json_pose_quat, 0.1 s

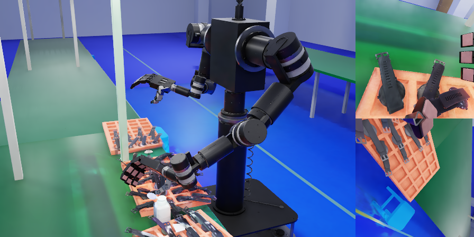R 351 -469 269, 92 2 -38, 2 -100 0, 117, tips -37 84 167, 68 210 227, 65 238 202, 65 257 170. L 588 262 64, -18 -47 -86, -86 50 -10, 91, tips -28 -95 162, 7 -189 193, 0 -215 170, -1 -232 139. Camera 940 1680 945, -32 -88 -34, -94 34 0
{"right": {"position": [0.351, -0.469, 0.269], "rotation": [0.006, -0.831, -0.009, -0.556], "gripper": 0.117, "thumb": [-0.037, 0.084, 0.167], "index": [0.068, 0.210, 0.227], "middle": [0.065, 0.238, 0.202], "ring": [0.065, 0.257, 0.170]}, "left": {"position": [0.588, 0.262, 0.064], "rotation": [0.199, 0.471, -0.843, 0.170], "gripper": 0.091, "thumb": [-0.028, -0.095, 0.162], "index": [0.007, -0.189, 0.193], "middle": [0.000, -0.215, 0.170], "ring": [-0.001, -0.232, 0.139]}}

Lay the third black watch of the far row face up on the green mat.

{"left": {"position": [0.589, 0.261, 0.062], "rotation": [0.199, 0.471, -0.842, 0.171], "gripper": 0.090, "thumb": [-0.029, -0.095, 0.161]}}
